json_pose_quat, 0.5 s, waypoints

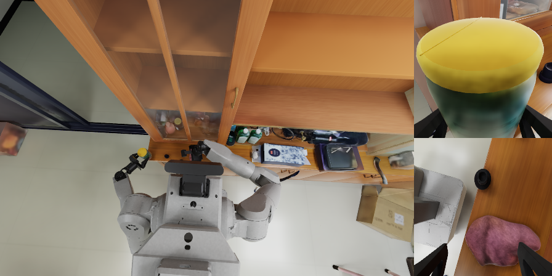R 349 75 74, -9 40 -91, 96 26 2, 69. L 343 424 22, 80 -55 -26, -57 -82 -1, 67. Camera 51 -44 1274, 34 2 -94, 6 -100 0
{"right": {"position": [0.349, 0.075, 0.074], "rotation": [0.162, -0.592, -0.778, -0.135], "gripper": 0.069}, "left": {"position": [0.343, 0.424, 0.022], "rotation": [0.178, 0.757, -0.236, 0.582], "gripper": 0.067}}

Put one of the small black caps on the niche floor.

{"right": {"position": [0.334, 0.156, 0.049], "rotation": [0.098, -0.566, -0.815, -0.068], "gripper": 0.070}, "left": {"rotation": [0.178, 0.757, -0.237, 0.582], "gripper": 0.026}}
